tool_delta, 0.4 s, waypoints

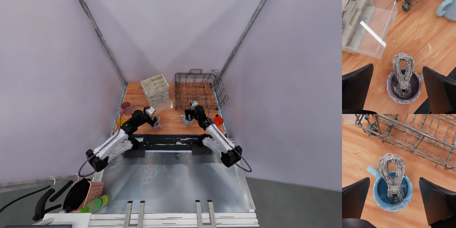R 194 782 430, -29 54 79, 92 -7 38, 82. L -132 744 369, 61 43 66, 71 9 -70, 82. Camera 936, 2 88 47, 100 -2 0

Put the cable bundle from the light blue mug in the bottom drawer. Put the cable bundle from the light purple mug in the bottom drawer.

R505498504502501498501 L466507512496487495501
